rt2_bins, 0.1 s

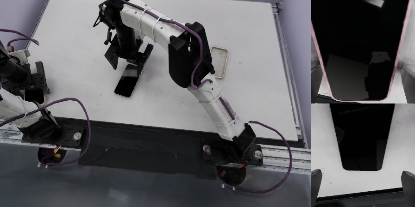R 260 82 73, -2 -2 -100, -25 -97 2, 94. L 150 436 15, 15 7 -99, 40 -92 0, 94. Camera -149 -63 699, 41 4 -91, 10 -99 0

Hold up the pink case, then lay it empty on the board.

0 128 128 128 128 128 128 0 128 128 128 128 128 128 7
